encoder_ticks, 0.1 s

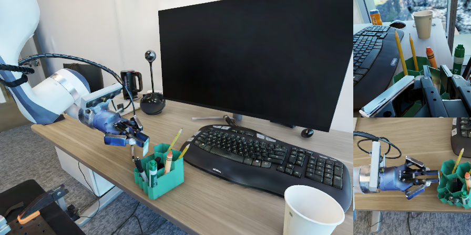R joints 26 46 5 -104 -68 89 -22, 553 51 125, 17 -95 -25, -99 -15 -8, 21. Camera 258 -332 388, 70 60 -38, 64 -77 -4
2341,2570,2110,860,1271,3065,1794,21

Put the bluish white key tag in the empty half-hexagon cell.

2340,2593,2107,878,1266,3069,1798,0
